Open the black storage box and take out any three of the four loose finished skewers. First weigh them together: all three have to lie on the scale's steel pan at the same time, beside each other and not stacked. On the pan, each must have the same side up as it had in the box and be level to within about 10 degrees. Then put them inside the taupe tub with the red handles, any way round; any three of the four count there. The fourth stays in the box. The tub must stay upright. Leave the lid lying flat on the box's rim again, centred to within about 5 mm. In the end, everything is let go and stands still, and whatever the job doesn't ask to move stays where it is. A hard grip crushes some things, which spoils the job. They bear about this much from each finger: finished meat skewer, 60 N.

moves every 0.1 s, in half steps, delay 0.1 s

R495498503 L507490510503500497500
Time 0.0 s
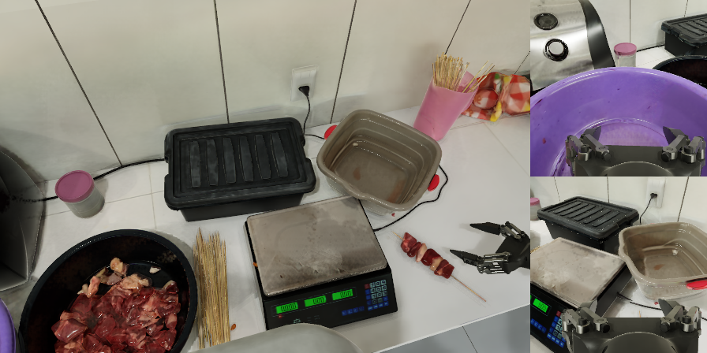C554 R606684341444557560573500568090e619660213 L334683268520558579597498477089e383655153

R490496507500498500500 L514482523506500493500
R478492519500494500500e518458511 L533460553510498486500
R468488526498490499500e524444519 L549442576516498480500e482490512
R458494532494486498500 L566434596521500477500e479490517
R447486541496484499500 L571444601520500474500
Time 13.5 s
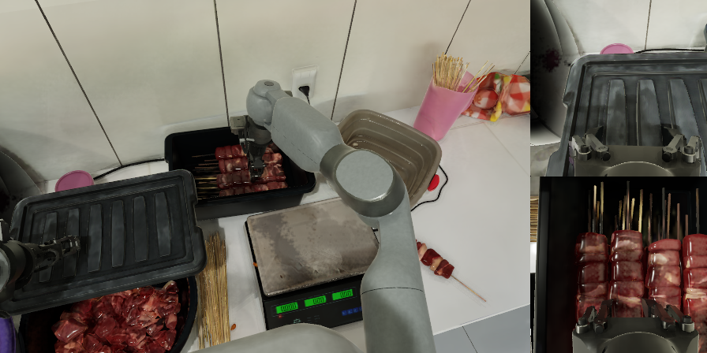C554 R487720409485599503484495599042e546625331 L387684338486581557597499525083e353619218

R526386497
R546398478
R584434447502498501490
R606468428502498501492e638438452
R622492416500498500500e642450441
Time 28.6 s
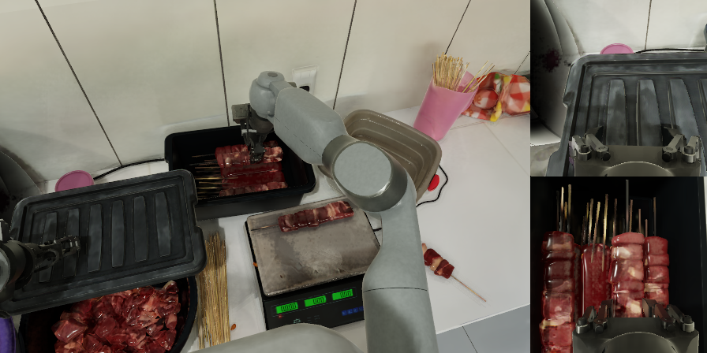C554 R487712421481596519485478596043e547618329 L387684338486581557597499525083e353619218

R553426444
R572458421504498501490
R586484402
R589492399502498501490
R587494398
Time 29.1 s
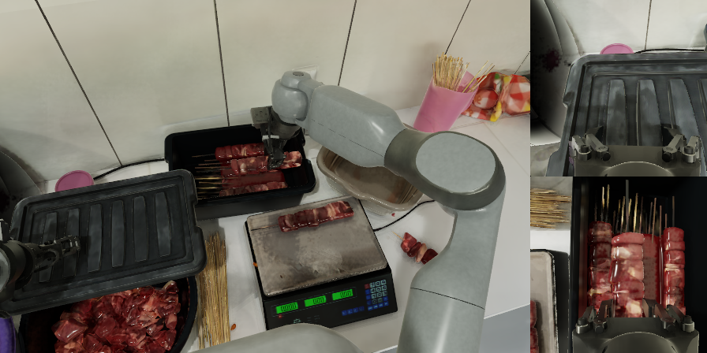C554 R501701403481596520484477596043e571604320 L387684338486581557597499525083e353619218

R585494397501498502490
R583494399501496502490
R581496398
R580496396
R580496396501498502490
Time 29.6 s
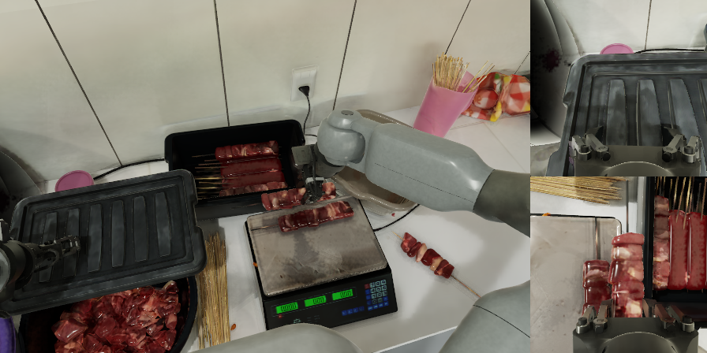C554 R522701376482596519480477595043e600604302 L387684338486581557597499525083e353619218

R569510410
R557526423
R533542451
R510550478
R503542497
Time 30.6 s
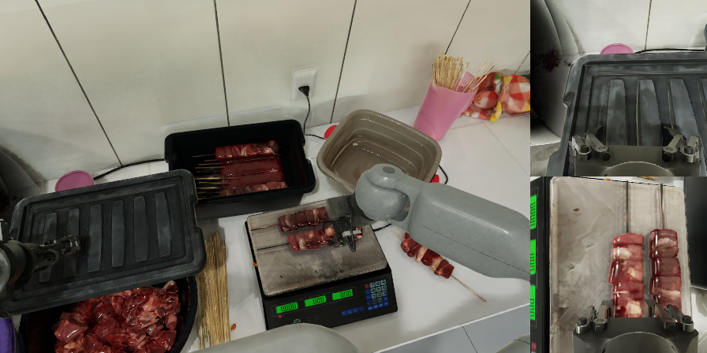C554 R537714356481596519480477595043e618617284 L387684338486581557597499525083e353619218

R499496504
R498496506
R499498504
R499498504
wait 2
R499498502500498500515
R499498502500498500515
R502500501500500500512
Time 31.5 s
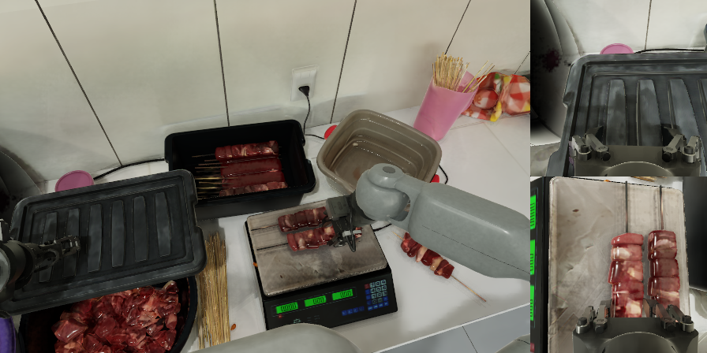C554 R537714356480596519479477595050e618617284 L387684338486581557597499525083e353619218

hold
hold
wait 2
R500488500
R500474500
R490444512
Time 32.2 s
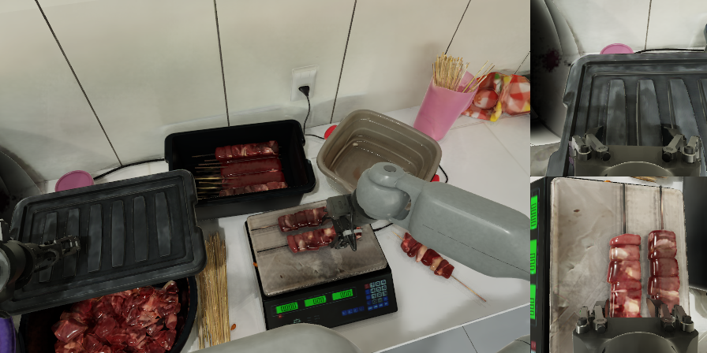C554 R537712356480596519479477595057e617616284 L387684338486581557597499525083e353619218

R479424521
R448436550
R426462568
R415488578
R407502579
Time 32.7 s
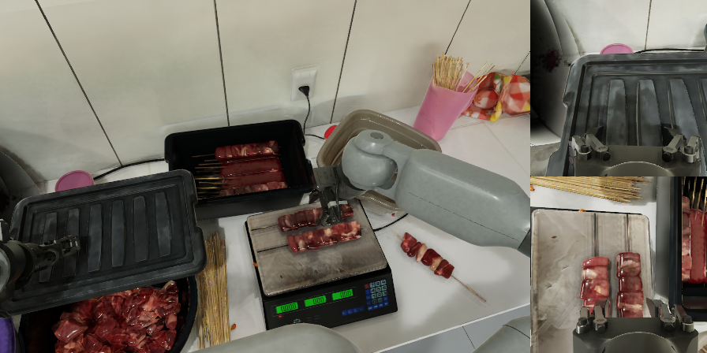C554 R526699367479596520481476595057e608606293 L387684338486581557597499525083e353619218

R402506582e385454590
R400506582e379464582
R401506584
R399510584
R417518564483502495500
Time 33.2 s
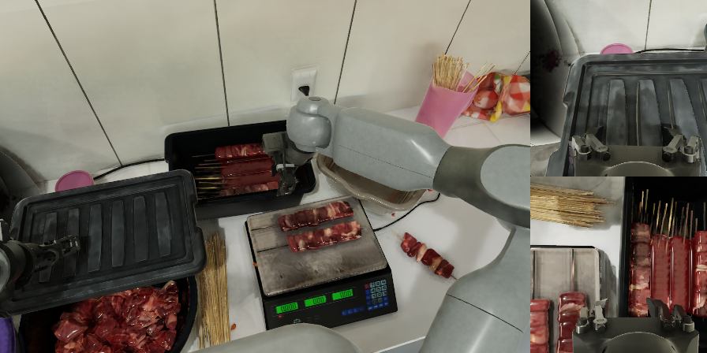C554 R502699388480596520480476595057e581599313 L387684338486581557597499525083e353619218

R435526544465506492500
R454528537465508492500
R466532526467508491500
R478556512471504492500e382570533
R483578508476502495500
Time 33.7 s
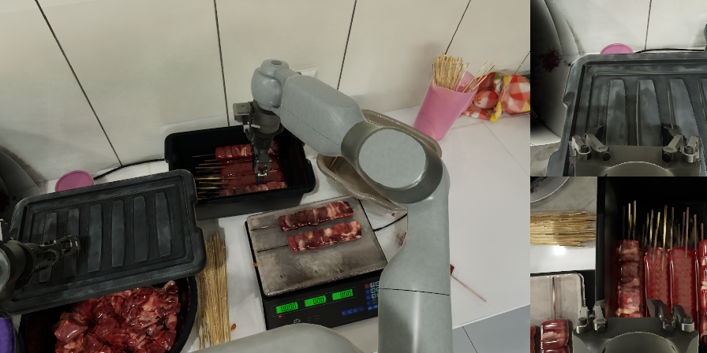C554 R491705396485599493484505599057e550608327 L387684338486581557597499525083e353619218

R494572498483500495500
R497554497490500497500
R495528496
R497512497
R496502499
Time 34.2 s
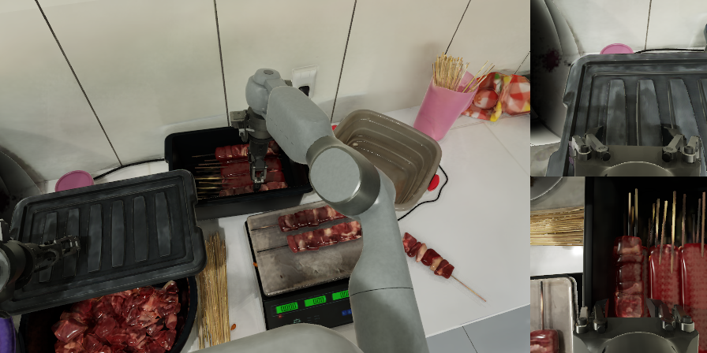C554 R490716397488598482485516598057e536621330 L387684338486581557597499525083e353619218

hold
R499504498
R499504498
hold
hold
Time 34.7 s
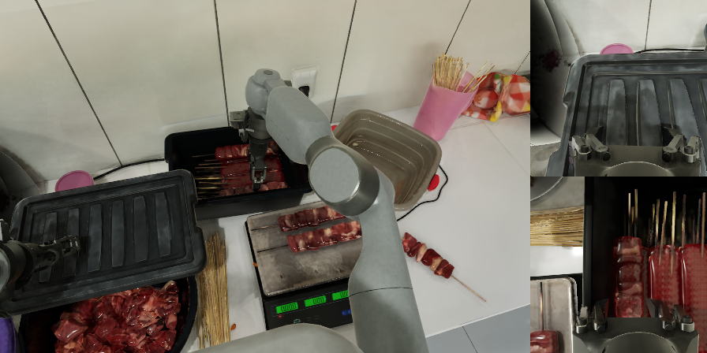C554 R489717396488598482485516598057e536621330 L387684338486581557597499525083e353619218

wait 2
R500508500
R500516500
R500526500
R498530499
R498530499
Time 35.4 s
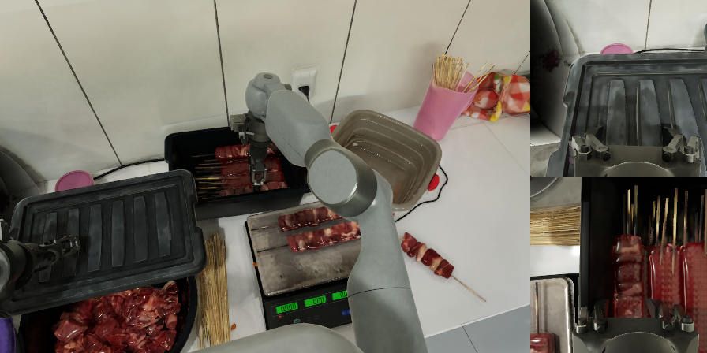C554 R489720396488598482485516598057e535623330 L387684338486581557597499525083e353619218

R498526499
R500514500
R498504499
R498500499500500500471
R498500499500500500471
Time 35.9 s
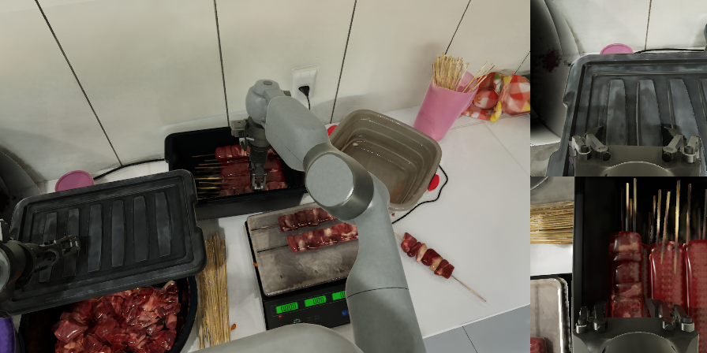C554 R489724396488598482485516598053e535626331 L387684338486581557597499525083e353619218

R498500499500502500480
R498500499500502500486
R499500502500500500486
R499500502500500500486
hold
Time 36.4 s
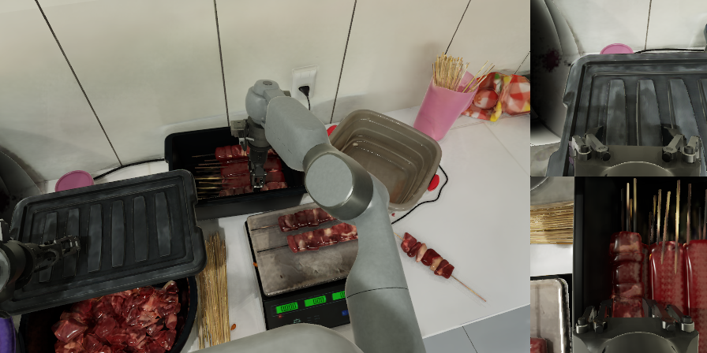C554 R489724396488598482485516598043e535625331 L387684338486581557597499525083e353619218

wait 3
R499486502
R499472504504500501490
R497432510510500503490
R502400513512500501490
R510388509516500502490
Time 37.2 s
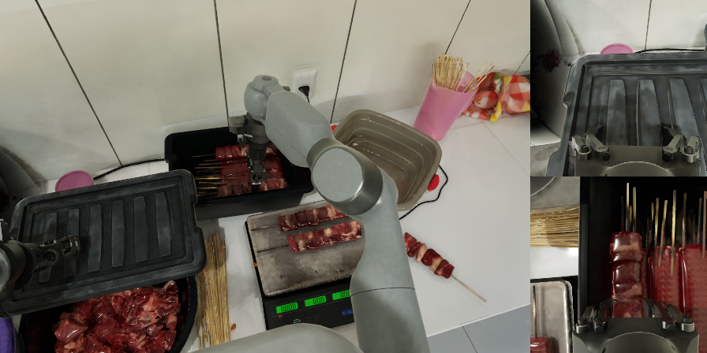C554 R488717397487598485485513598043e539619330 L387684338486581557597499525083e353619218

R516394501516500502490
R543428465508498502490
R563460439
R585488414498496499490
R594496404e618446444
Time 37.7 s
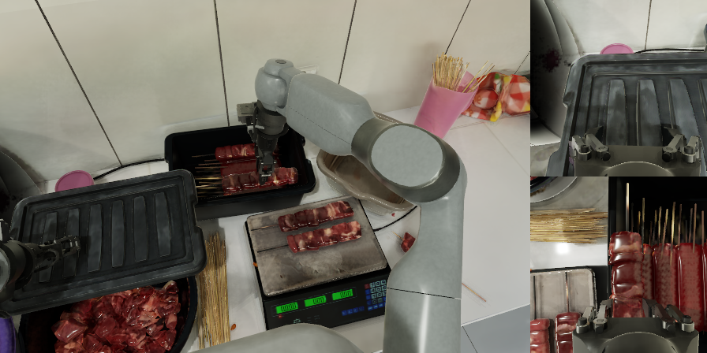C554 R496700389486599494484504599043e557601323 L387684338486581557597499525083e353619218

R597498401e616452435
R595498398498498501490
R594500398
R591502399499498502490
R589502399
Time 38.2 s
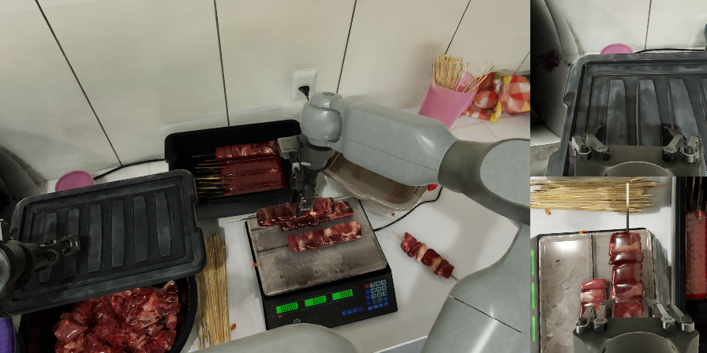C554 R519702365487599492481505598043e585593308 L387684338486581557597499525083e353619218

R587502398498498501490
R579514406e583510420
R570524416495498503490e568516428
R544538446492498500490
R518548472490500499490
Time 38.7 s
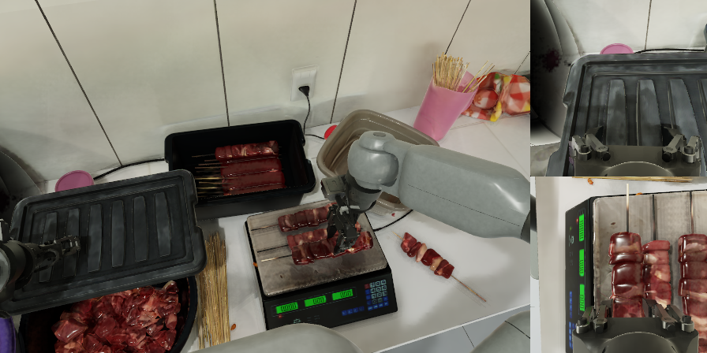C554 R539706343488599490479508598043e605595291 L387684338486581557597499525083e353619218

R505544489494500500490
R504534493
R501516496e492496506
R501506496e493492504
hold
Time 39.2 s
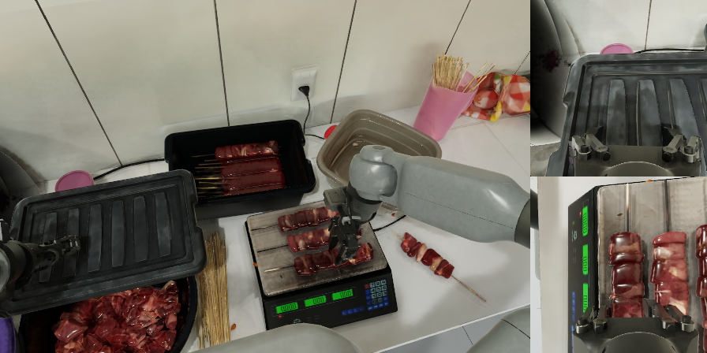C554 R540714341487598486479511597043e605597292 L387684338486581557597499525083e353619218

hold
hold
R500498500500498500515 L507500510
R501498498500500500515 L515502519
R502500501500500500511 L535506539
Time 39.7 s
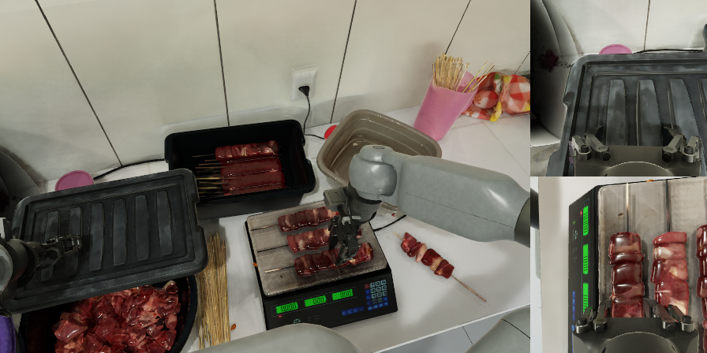C554 R540714341487598486479511597050e604596292 L388684339486581557597499525083e353617222

L550508558500502500490
R501490498e492484498 L573508581e533442609
R501478498e491478493 L581510594500502500490e549440626
R501476502513498491500 L584510599499504502490
R501484502526498482500 L583514603
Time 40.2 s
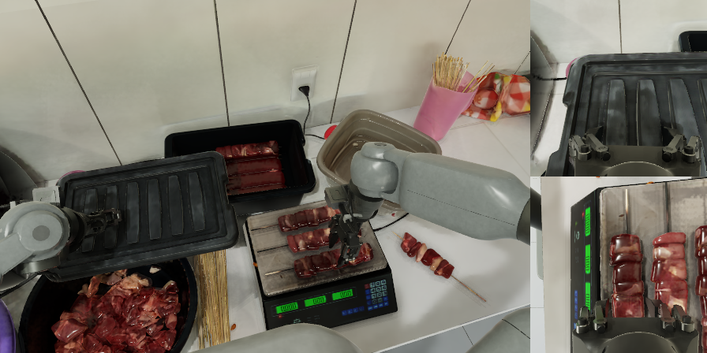C554 R541711341489599488479510597056e603593291 L406686357488581557598499522083e361607246

R497486497533496480500 L587512604500502500490
R495484496533494480500 L586510606
R496488493522494488500e471448485 L584510605502502499490
R495492495513496491500e463444492 L586508606
R506494500507498491500 L584508605501502498490
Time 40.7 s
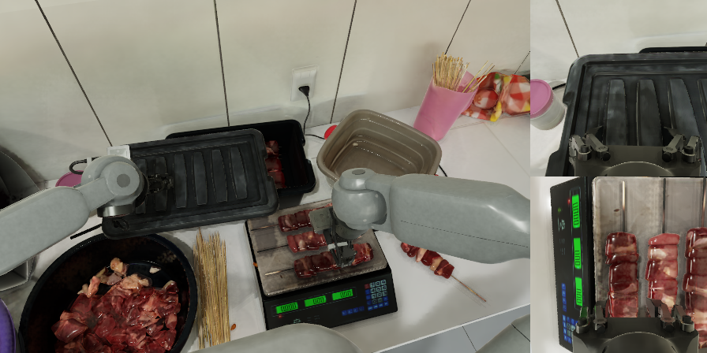C554 R540709341502599511478490597056e601585287 L429690383489581557598500519083e381605275

L586508608
Re473466494 L577512603502500501490
Re462456493 L574516598e595558567
R506498500 L552538573e571568549
L534560549501498498490
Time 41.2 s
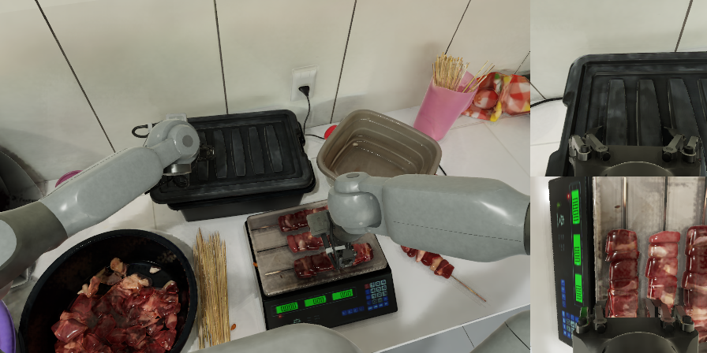C554 R541708341505599513477488597056e594578287 L452694407491581558599500516083e404614294

Re460460495 L508564523
Re450452494 L498554508
R509498505 L491538504
R499500502 L496530501
Re470474496 L498516501
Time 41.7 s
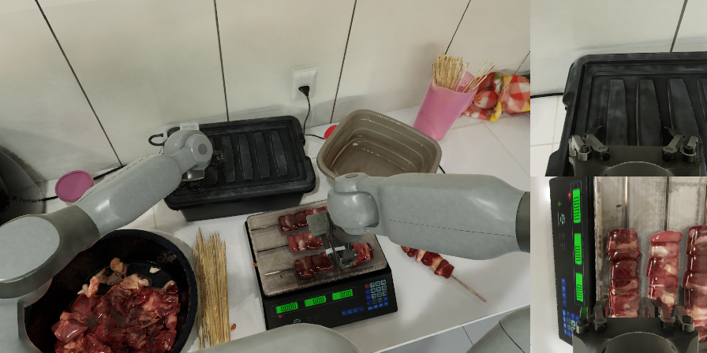C554 R541708341505599513476489596056e590573286 L455707412491581558599499517083e411623299

Re470474496 L498506501
R505498504 L497500503
hold
hold
hold
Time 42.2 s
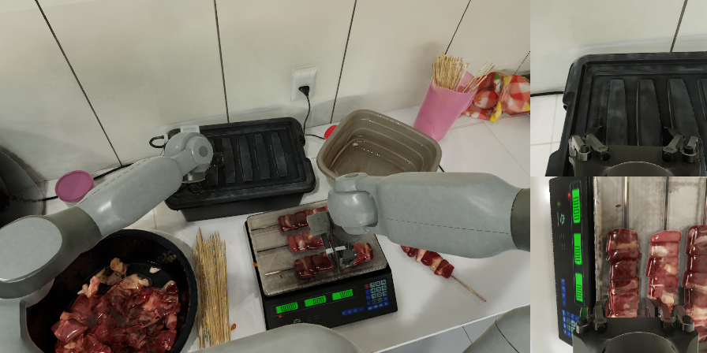C554 R541708341505599513476488596056e587571286 L455708412491581558599499517083e411624299

hold
hold
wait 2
R499508498 L500500500
R499516496 L502502501
R502528492 L502502501
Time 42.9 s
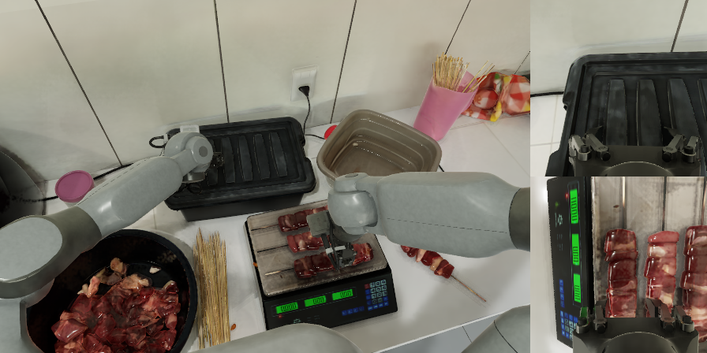C554 R541709342505599514477488596056e586571286 L454708412491581558599499517083e411624299

R500536492e480500519 L502504499
R500534492e474496520
R505528491
R504516493 L502502499498500499514
R502508494 L502502499498500499506
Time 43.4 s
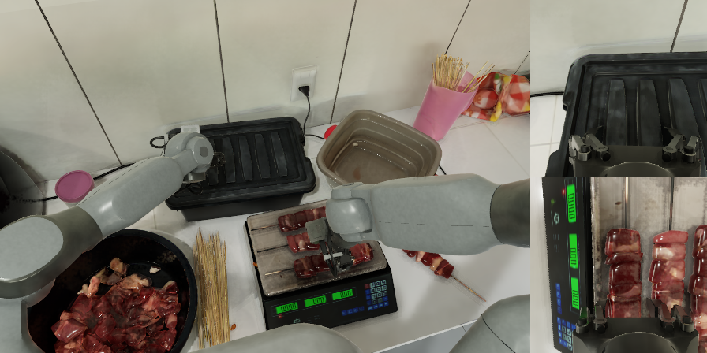C554 R541715341505599514477488596056e583571290 L455708412491581558599499517083e411624299

R499504496 L501502498500500500505
R499504496
hold
hold
hold
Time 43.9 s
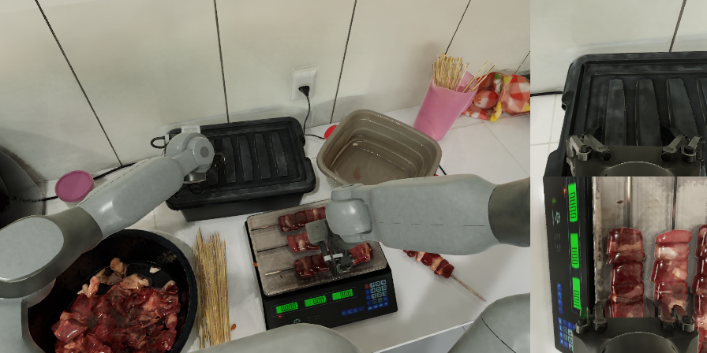C554 R541716341505599513477488597056e583571291 L455708412491581558599499517088e411624299

R501500498499498502472
R500500500499498502472
R502500499500500500480e494496498
R502500499500500500486e492494500
R502500501500500500486
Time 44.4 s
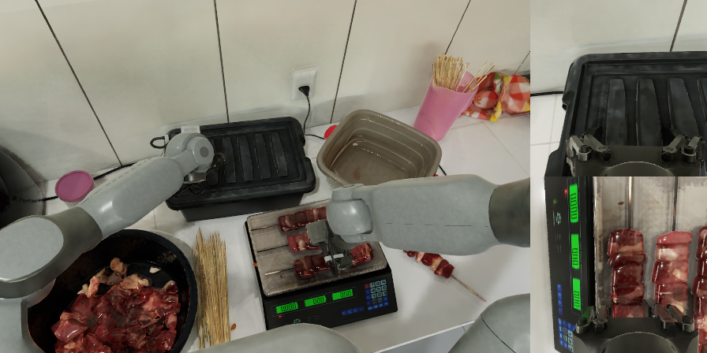C554 R541716341504599513476488596043e583571290 L455708412491581558599499517088e411624299

R502500501500500500486
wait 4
R500484500 L500484500
R500468500 L500466500
R501432513 L492434491
R506404524 L483414479
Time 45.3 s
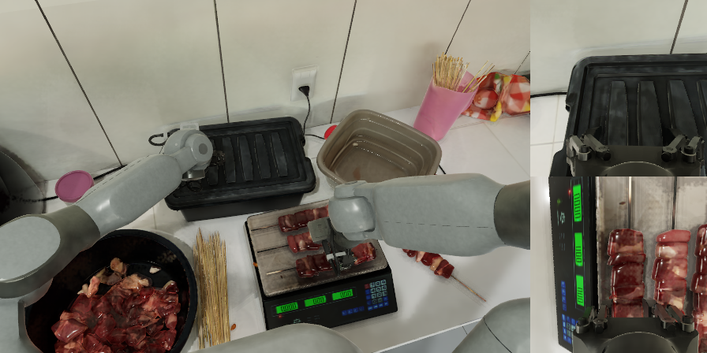C554 R542712340504599512476490597043e582569288 L454705411490581557599500517088e409622298

R528416568506500502490 L465426457
R551442600508502502490 L457448438e418472454
R569472617506504502490 L450464426e411480448
R571490622503504503490e543552539 L457464425
R575500623503504503490e548566549 L455464425
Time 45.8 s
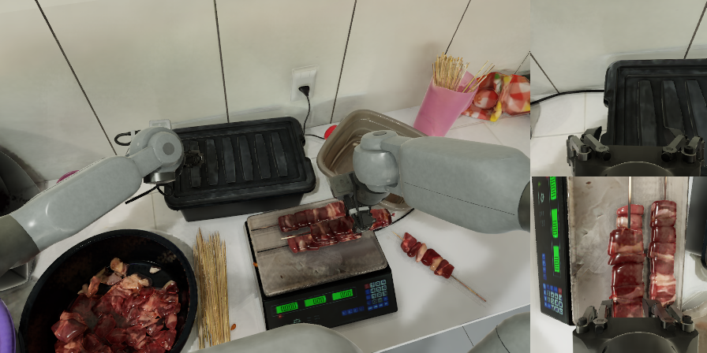C554 R553697359504599514476488596043e584567283 L442691398490581558598500518088e392614288

R567502623502504507490 L453466424
R569500622503504505490 L450466426
R575500625503504503490e506560560 L450466428
R575502623503504503490e500566565 L464474444
R573502625503504505490 L478482460
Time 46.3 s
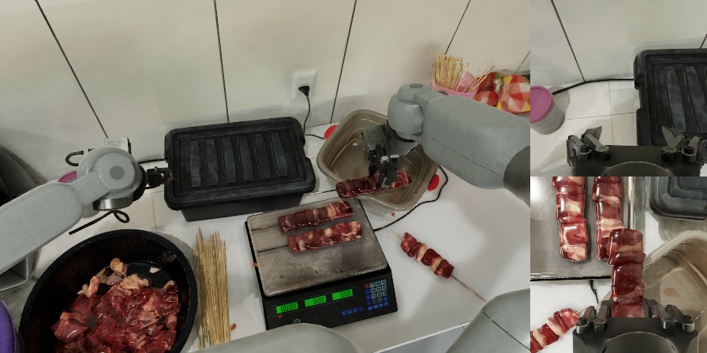C554 R571697389501599515478485597043e588582297 L428683380490581558598499517088e376609272

R576510621 L493492479
R575516623503504503490 L497494495e500484492
R562556605505504505490 L502496501e505482497
R554590586505504505490 L501494502
R533626545503502505490 L504496501
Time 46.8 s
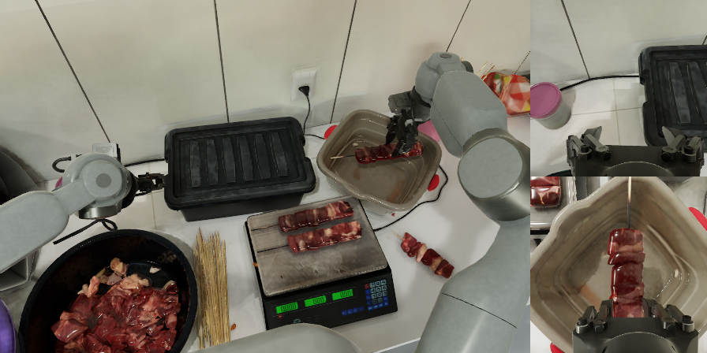C554 R587702417496598518481482596043e582602315 L425681376491581558599500517088e373606267

R517640519505500505490 L504496501
R502620499502498507490
R505594495500500506490
R500560500e505546504
R502544501
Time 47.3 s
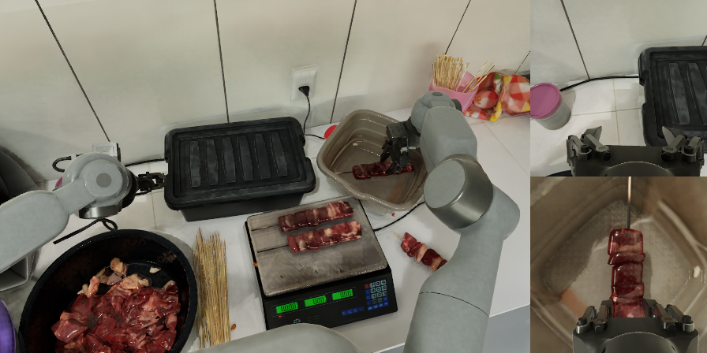C554 R591729421491598520481479596043e579622322 L426681376491581558599499517088e373606267

R499520504
R501506502 Le502490499
R499498504 Le502490499
R497498503
R497498503
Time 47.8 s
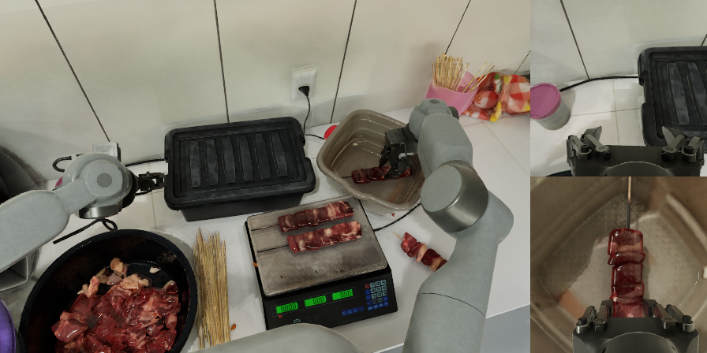C554 R591734421491598520482479596043e580626322 L426681376491581558599499517088e373605267

R497498503
hold
hold
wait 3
R500500500500500500515
R500500500500500500515
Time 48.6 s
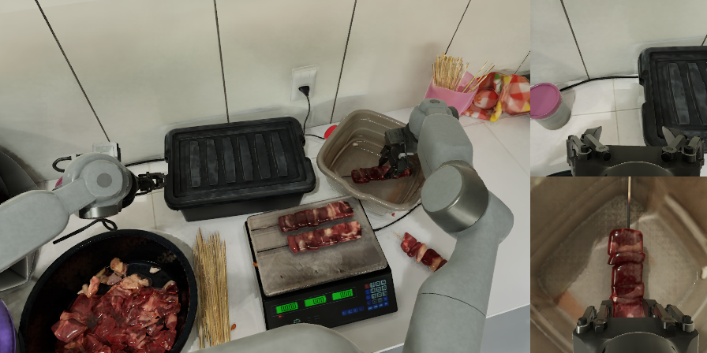C554 R590733421491597521482478596044e580626322 L426681376491581558599499517088e373605267

R500500500500500500512
hold
hold
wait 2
R500486500
R502470501499500498500
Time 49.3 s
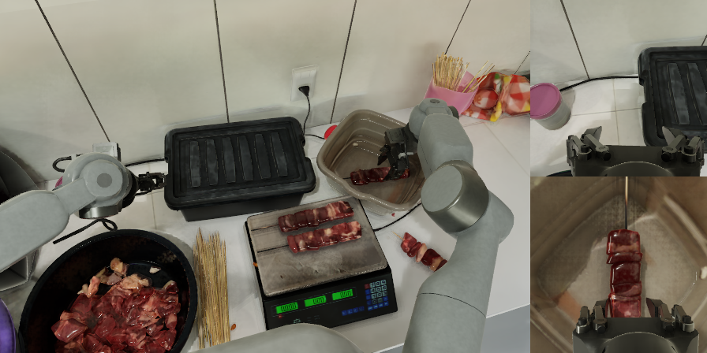C554 R590733421490597521482478596056e580625322 L426681376491581558599499517088e373605267

R504430501498502493500
R500400500498502493500
R485374496498500493500
R478368483496500491500
R451390455498498491500
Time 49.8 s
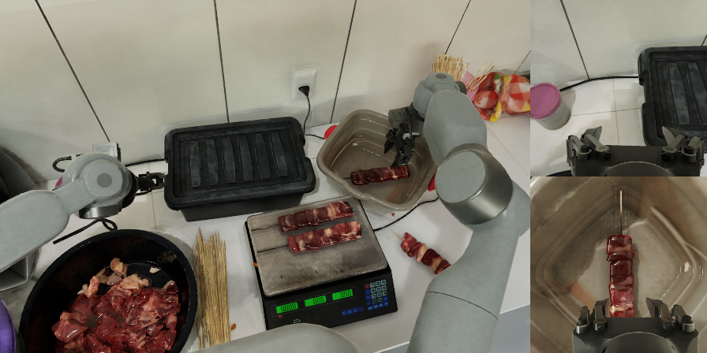C554 R590713419496598517482482597056e581612319 L426681376491581558599499517088e373605267

R432416431500498494500
R415456403497496497500e547416428
R413480396e549442431
R404498392498494501500
R410500391496494499500
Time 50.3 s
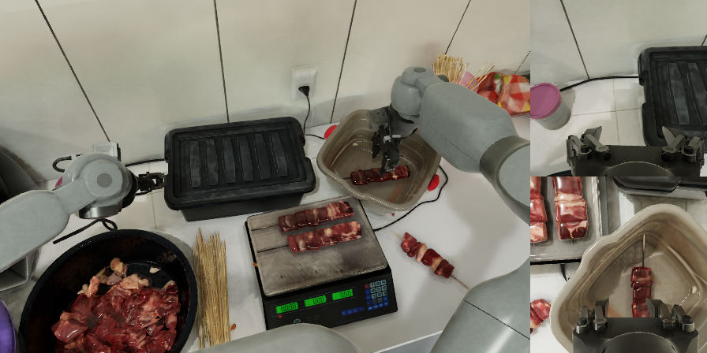C554 R573699399502599516481485597056e589591305 L426681376491581558599499517088e373605267

R412502392497496497500
R412502392497496495500
R412510392e514486473
R412518394e511492482
R418532402
